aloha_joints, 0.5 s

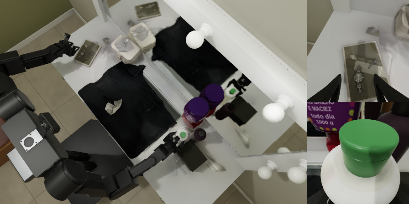R joints -10 20 -9 -87 -19 9 33, 526 -368 135, 92 -1 -38, -1 -100 1, 60. L joints -3 -68 -18 95 73 25 -23, 408 532 132, 72 19 -67, 25 -97 -1, 51. Camera 301 -384 1367, 19 22 -96, 75 -66 0
[-0.054, -1.189, -0.309, 1.655, 1.279, 0.434, -0.400, 0.51, -0.181, 0.345, -0.160, -1.520, -0.334, 0.161, 0.577, 0.60]

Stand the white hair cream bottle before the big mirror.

[-0.054, -1.189, -0.309, 1.655, 1.279, 0.434, -0.400, 0.52, -0.199, 0.335, -0.159, -1.549, -0.333, 0.149, 0.614, 0.19]
